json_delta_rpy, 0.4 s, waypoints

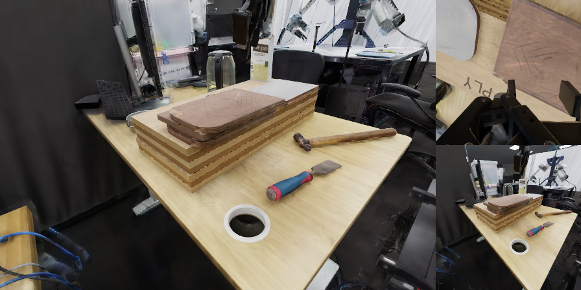R 519 160 307, 37 -20 -91, -35 88 -33, 54. Camera 164 513 357, 70 -51 -50, -61 -79 -4

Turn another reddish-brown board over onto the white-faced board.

{"arm": {"position": {"x": -37.4, "y": 18.9, "z": -24.0}, "rotation": {"roll": -21.4, "pitch": -10.3, "yaw": 22.1}, "grip": 0.61}}
